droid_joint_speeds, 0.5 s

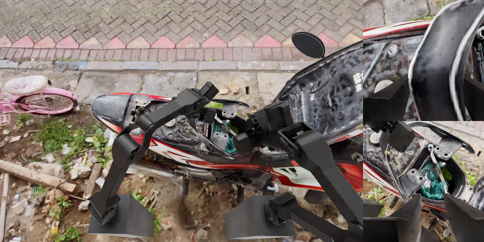R joints 25 56 59 -56 0 0, 234 -202 219, 54 26 -80, 42 -91 -1, 26. L joints -45 129 110 -53 -20 -24, 402 -4 83, 44 4 -89, -25 -95 -17, 47. Camera -97 16 881, 50 2 -87, 1 -100 -2

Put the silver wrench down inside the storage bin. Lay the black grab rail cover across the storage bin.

[0.02, 0.00, 0.00, 0.00, 0.01, 0.02, 0.69, -0.16, 0.37, 0.24, 0.10, 0.00, -0.15, 0.95]
